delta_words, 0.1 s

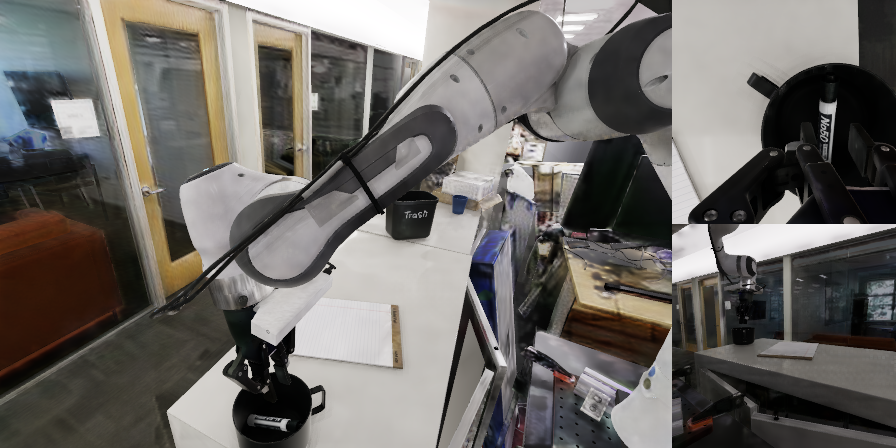R -82 441 371, 22 97 -8, -49 3 -87, 32. Camera 565, 1 40 92, 100 -3 0

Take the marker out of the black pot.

R left 2 down 43 near 8 tipnear 3 ccw 2 tipright 3 close 1
